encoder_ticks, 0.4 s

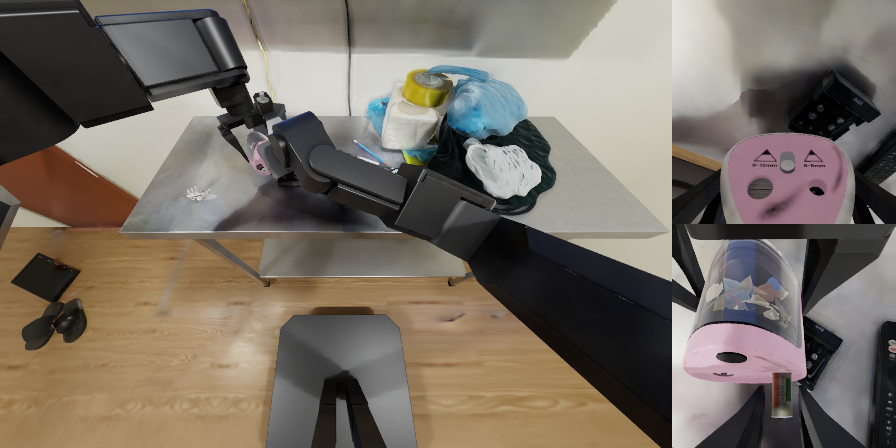R joints -52 -1 68 -95 -32 -41 76, 567 147 114, 53 40 -74, 60 -80 0, 22. L joints 86 -31 -93 74 118 79 -75, 615 210 108, -21 -16 -96, 61 -80 0, 76. Torso joints 40. Base. Camera 220 25 423, 50 0 -87, 0 -100 0
1459,2033,2825,971,1683,1584,2909,22,3028,1699,991,2887,3395,2947,1199,76,40,0,0,2048

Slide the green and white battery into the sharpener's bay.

1450,2033,2833,971,1679,1580,2910,24,3026,1698,988,2887,3395,2946,1198,55,40,0,0,2048
